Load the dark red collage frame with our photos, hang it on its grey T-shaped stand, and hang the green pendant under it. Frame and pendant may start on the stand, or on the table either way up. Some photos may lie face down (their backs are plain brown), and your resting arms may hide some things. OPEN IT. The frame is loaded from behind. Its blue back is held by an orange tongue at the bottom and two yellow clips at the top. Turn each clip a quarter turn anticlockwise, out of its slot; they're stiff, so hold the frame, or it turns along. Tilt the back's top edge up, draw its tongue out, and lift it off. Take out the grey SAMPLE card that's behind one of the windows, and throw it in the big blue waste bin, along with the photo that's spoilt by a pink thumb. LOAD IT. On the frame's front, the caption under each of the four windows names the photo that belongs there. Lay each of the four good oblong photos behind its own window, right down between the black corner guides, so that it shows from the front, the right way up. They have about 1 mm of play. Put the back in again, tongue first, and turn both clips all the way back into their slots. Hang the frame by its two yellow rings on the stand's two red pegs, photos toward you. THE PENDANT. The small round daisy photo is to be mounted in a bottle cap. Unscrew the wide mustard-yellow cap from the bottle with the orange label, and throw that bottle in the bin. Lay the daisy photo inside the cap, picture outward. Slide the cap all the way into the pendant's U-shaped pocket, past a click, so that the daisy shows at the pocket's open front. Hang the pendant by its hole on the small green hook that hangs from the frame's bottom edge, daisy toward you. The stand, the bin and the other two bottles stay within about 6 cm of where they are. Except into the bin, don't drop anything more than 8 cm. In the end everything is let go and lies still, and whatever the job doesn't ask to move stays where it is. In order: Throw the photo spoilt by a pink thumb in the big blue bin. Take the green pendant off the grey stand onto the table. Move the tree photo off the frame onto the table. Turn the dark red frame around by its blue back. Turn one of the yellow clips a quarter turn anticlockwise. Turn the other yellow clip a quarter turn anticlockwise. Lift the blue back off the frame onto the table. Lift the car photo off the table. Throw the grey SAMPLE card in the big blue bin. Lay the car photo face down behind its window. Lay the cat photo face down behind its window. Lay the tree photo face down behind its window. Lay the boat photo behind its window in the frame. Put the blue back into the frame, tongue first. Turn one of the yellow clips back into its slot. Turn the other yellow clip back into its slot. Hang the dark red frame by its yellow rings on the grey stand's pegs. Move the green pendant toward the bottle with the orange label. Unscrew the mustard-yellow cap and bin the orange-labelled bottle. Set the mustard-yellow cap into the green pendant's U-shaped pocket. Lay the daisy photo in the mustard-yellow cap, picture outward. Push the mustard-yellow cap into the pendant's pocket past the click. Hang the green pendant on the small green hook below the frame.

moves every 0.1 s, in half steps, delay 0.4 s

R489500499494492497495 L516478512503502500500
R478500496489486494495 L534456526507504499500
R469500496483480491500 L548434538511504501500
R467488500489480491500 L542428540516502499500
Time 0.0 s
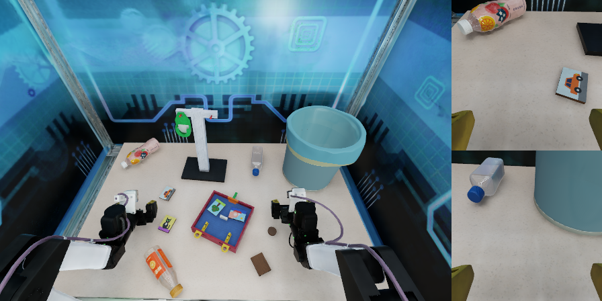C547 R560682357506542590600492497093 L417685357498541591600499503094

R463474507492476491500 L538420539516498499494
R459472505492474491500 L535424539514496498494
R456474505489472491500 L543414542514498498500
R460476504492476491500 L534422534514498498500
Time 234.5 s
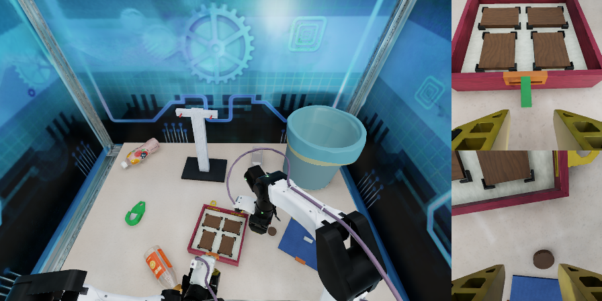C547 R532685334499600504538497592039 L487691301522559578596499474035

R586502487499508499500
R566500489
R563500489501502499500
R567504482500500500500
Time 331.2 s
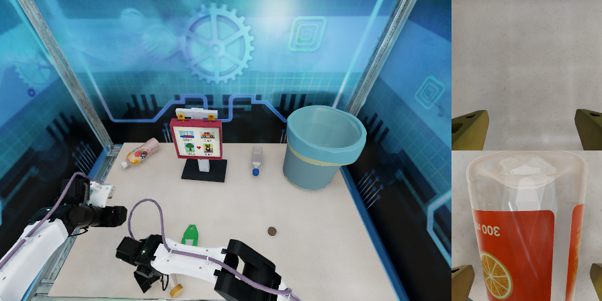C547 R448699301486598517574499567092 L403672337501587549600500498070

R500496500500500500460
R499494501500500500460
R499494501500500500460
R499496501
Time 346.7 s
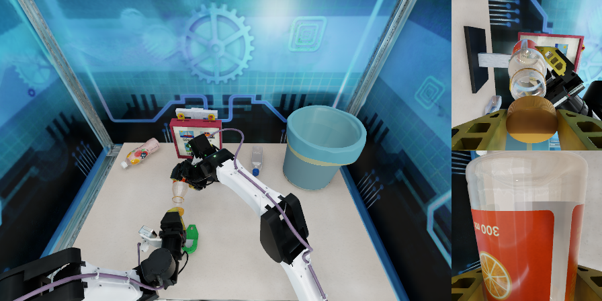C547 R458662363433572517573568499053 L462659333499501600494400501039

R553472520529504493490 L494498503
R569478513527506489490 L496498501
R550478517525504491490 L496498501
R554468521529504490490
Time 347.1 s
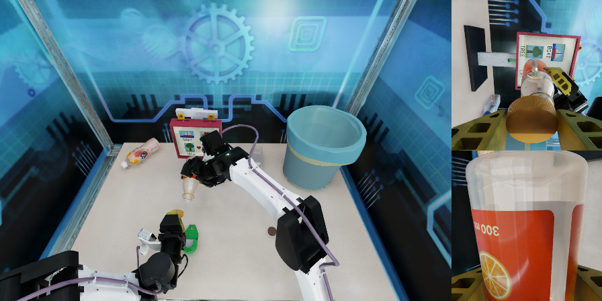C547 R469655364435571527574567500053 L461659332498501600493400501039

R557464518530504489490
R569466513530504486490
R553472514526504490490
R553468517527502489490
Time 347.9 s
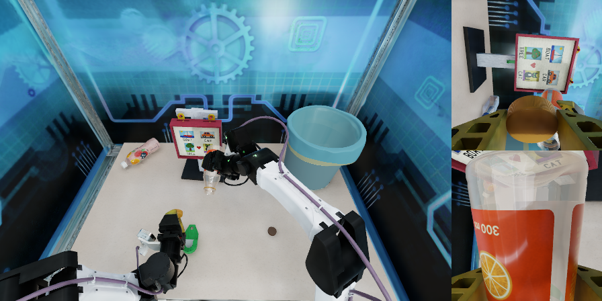C547 R489644366442567546579561509053 L461658332497500600492400500039

R550460514532500487490
R563460513532502485490
R547466514526502487490
R546458518529500487490
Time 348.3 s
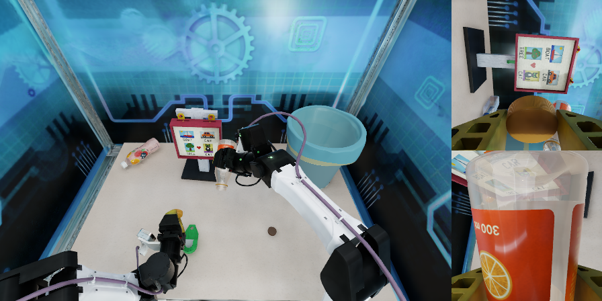C547 R499638366447564556581556514053 L461658332497500600493400500039

R547456517532498487490
R561454517533500486490
R544462516527500489490
R542456519529498490490
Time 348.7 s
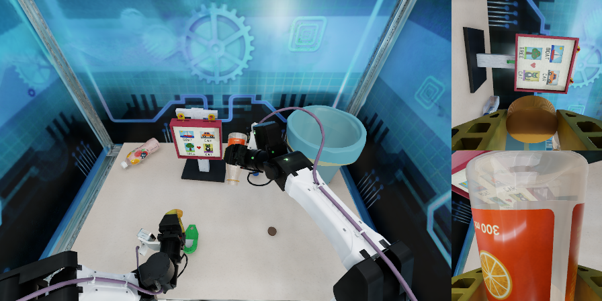C547 R508630367450557565584550520053 L461658332497500600493400500039

R541454522530496489490
R557450524532498487490
R540460520526496490490
R534456520526494490490
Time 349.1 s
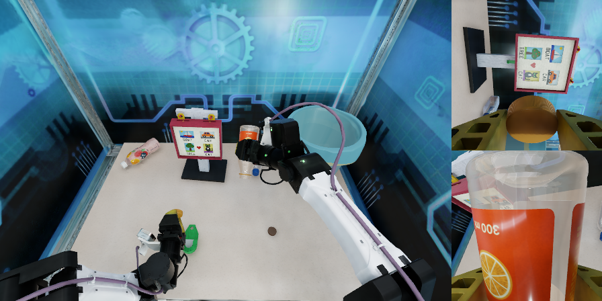C547 R517624368454551572586545523053 L461658332497500600493400500039

R534454523527492489490
R549448531530492489490
R536450524527492491490
R534442529529492490490
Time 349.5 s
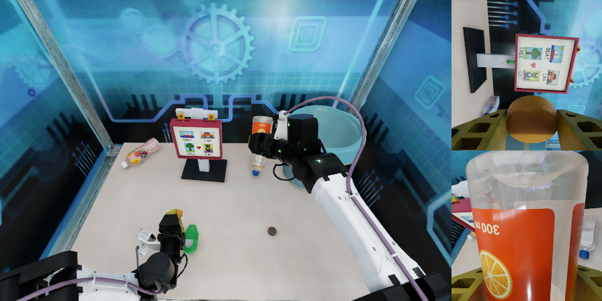C547 R527617371459544580589538525053 L461658332497500600493400500039

R534434531532490487490
R549426539535492485490
R538440536529492487490
R535458544525492486490
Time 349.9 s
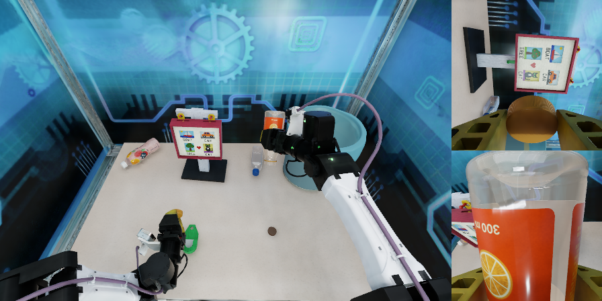C547 R536614374462540583591531527053 L461658332497500600493400500039

R537474553519492483490
R553478565519494480490
R541490557515494484490
R541496557512494481490
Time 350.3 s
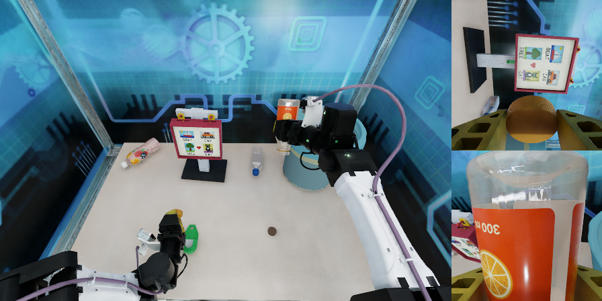C547 R545604376465531588593523529053 L461658332497500600493400500039

R542498562512494478490
R557494569513496475490
R544506557508496479490
R544516557505496479490
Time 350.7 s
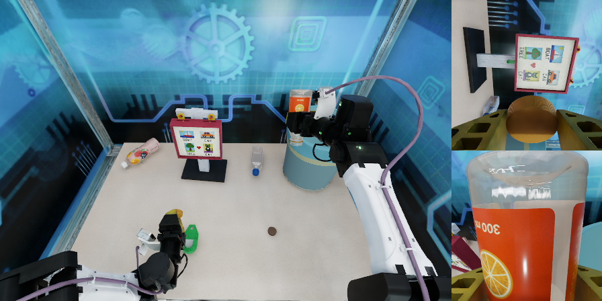C547 R555600382468526591595513529053 L461658332497500600493400500039

R546522560503496476490
R556522568504496475490
R548532559498496480490
R537542553494496481490
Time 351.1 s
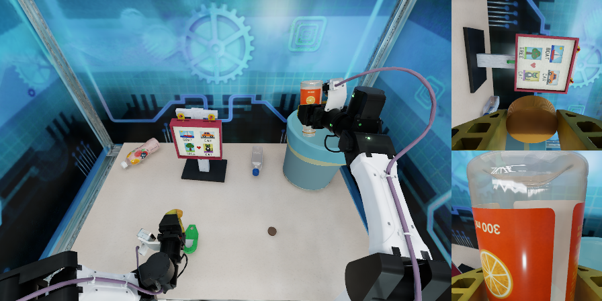C547 R565596388473523593596502528053 L461658332497500600493400500039

R527542548494496484490
R526540547494496484490
R526542544494496487490
R525544542492496488490
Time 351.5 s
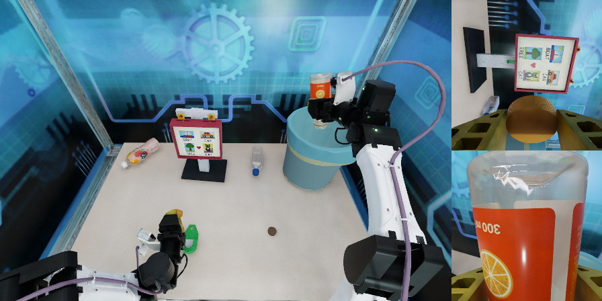C547 R573594394477521595596492525053 L461658332497500600493400500039

R521546538492496491490
R517546536492496491490
R514544536492496494490
R514542536492496494490
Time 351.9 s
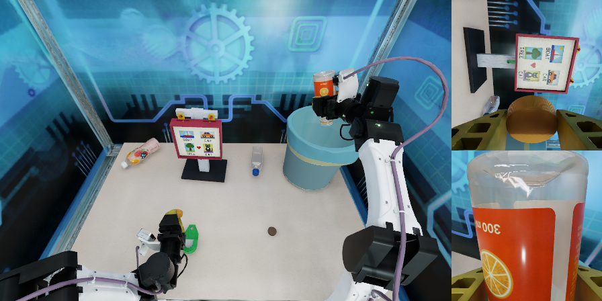C547 R578594398480521596596484524053 L461658332497501600493400500039

R515544538492496494490
R511546533490496495490
R508548530490496498490
R503548527490496498490
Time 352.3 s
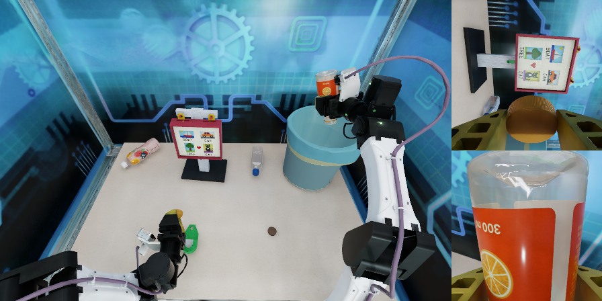C547 R581594399481522596595480523053 L461658332497501600493400500039

R503544527492496500490
R501546528492496500490
R501546528492496500490
R502542526492496500490
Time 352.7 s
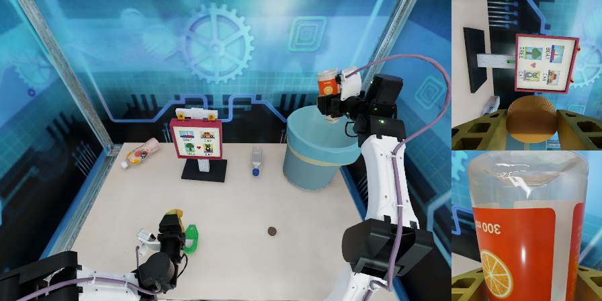C547 R582595400482522596595479523053 L461658332497501600493400500039

R499528517494496500490
R497508506
R496490496
R496486496
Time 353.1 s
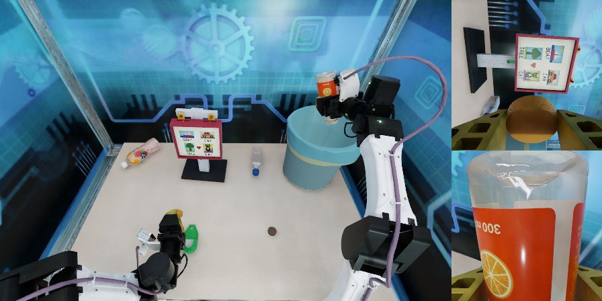C547 R583599403481525595595479524053 L461658332497501600493400500039

R497490497
R500492497
R500494497
R500494497
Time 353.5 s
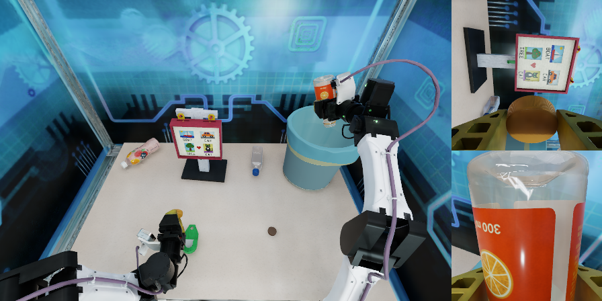C547 R582601404480526594594479526053 L461658332497501600493400500039

R500496497
R500496497
R500496497
R500496497
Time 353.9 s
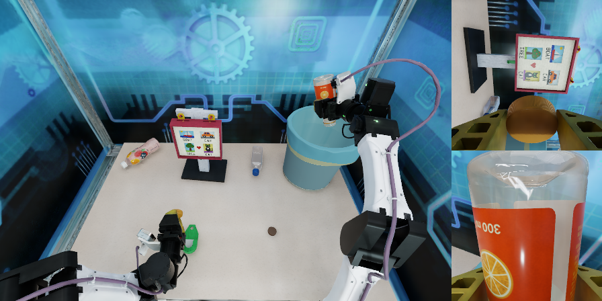C547 R582601404480526594594479526053 L461658332497501600493400500039

R500496497
R500496497
R500496497
hold
hold
hold
R500498497500502500530
R500496497500502500530
R500498497500502500524
R500498497
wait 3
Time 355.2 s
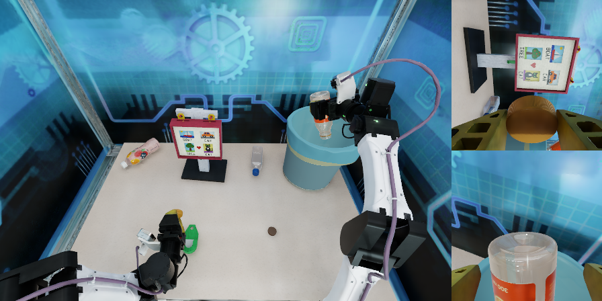C547 R582601404480526594594479526082 L461658332497501600493400500039

hold
R500504503
R500506503
R500504503
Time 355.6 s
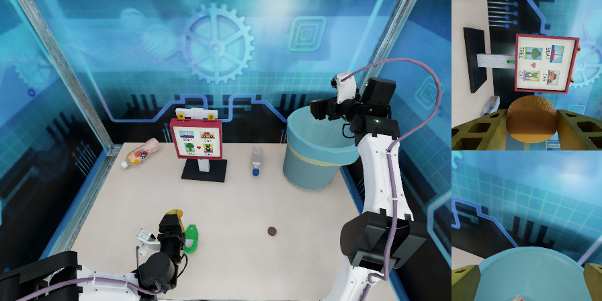C547 R582600403480525595594479526082 L461658332497501600493400500038

R500504503
R500504503
R500504503
R500504503
R500504503
R500504503
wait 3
R496492474497498506500 L504486496504510504490
R490480447494496508500 L509472492505520509490
R485472427494494511500 L512460489508526512490
R463468417491490519500 L520452487512530516490
R442476418487486528500 L525456489514532522490
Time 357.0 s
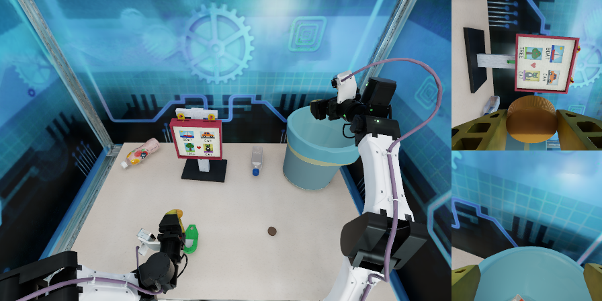C547 R582600403480526595594479526082 L461658332497501600493400500038

R434494433484482530500 L525468489513532526490
R425512438477480534500 L525464489514532525490
R417522441473478535500 L526460487517532525490
R414520443474480534500 L527464489519530524490
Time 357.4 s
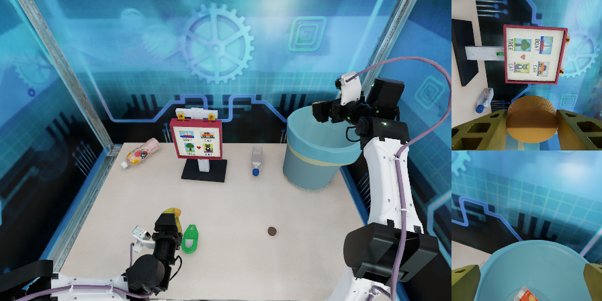C547 R580596393478527594595485527082 L461651329509495600497400496038

R410514436474480534495 L526466487521530527490
R410508430474480534495 L528466486524530527490
R417506432474480531500 L525464486523528522490
R416508431473480533500 L526460484526528523490
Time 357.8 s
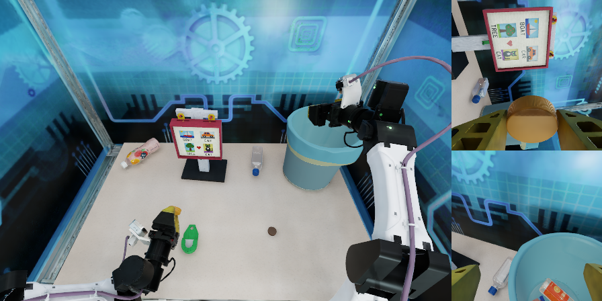C547 R573597387470531590595498532082 L463646328520490597503401489038

R413512430469482534500 L526458482529528523490
R416516433469482531500 L525460483527526521490
R414514429466482531495 L525460480529526523490
R416516428465482529495 L525458480530526521490
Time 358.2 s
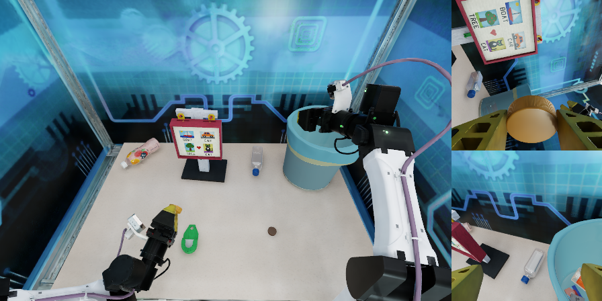C547 R560597378459535584591516538077 L465640327534483593512403478038

R419516428466484528500 L524460481530524521490
R417516426463484528500 L525460480532524520490
R418514424463484528500 L524458479533524522490
R422514428463486525500 L524454479533522519490
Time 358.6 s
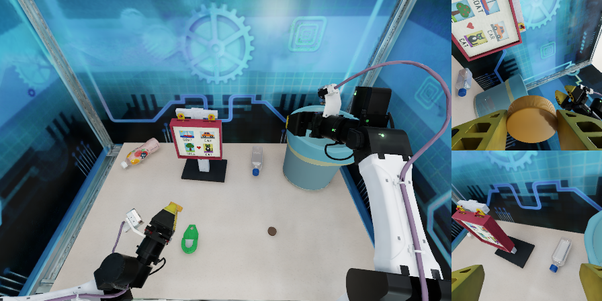C547 R549598370449540576586532540073 L466635325544476586518408465038

R419512425460486525494 L522450477536522516490
R419514422459486523494 L522446477539520516490
R423512424461488522500 L521442478537520515490
R425508423461488522500 L520434477540520512490
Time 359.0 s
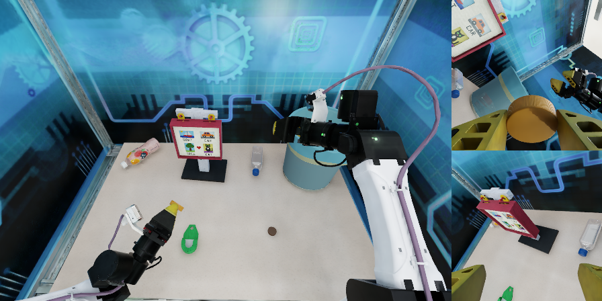C547 R539599362442544568580545540073 L468632324553472580523414455038

R423506421459490521500 L518424475543520509490
R427506423459490518500 L518422475545518508490
R426508424458490516500 L517420474546518509490
R430504426460492515500 L516420472548518508490
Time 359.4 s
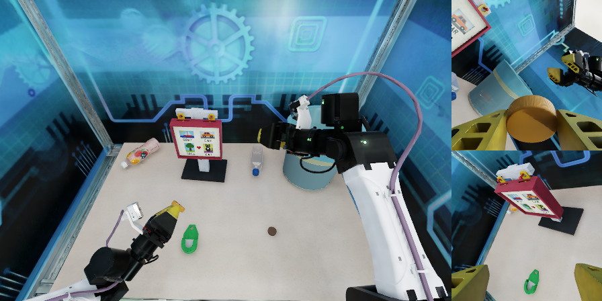C547 R525601352433549556573559535067 L470630322563469571528423442038

R433498426461494514500 L514418474548516508490
R433496426461496511500 L513420472549516507490
R434496427461496508500 L513420472549516507490
R436500432460498506500 L510424472549514507490
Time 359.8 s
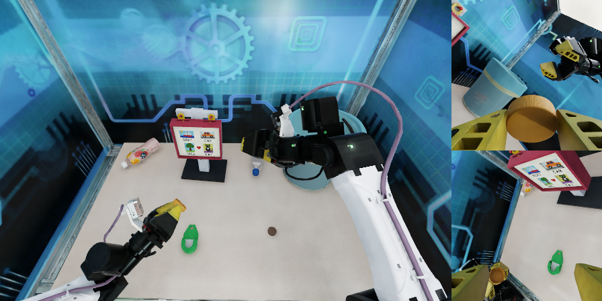C547 R514603344428553544567569528067 L471626321569466563529433432038

R437508436459498505500 L511424471549514507490
R434516441456500502500 L511426474549514507490
R436520447456500499500 L510430475548512505490
R454520466465500497500 L508440479541510504490
